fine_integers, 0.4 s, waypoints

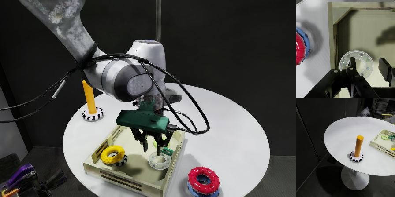R 513 -157 97, -1 -7 -100, -40 91 -6, 43. Camera 175 -487 548, 61 63 -48, 72 -70 0
51258,-15668,9655,6377,-30539,980,4348

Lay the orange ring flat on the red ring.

46174,-5230,9385,2846,-30863,1922,4363
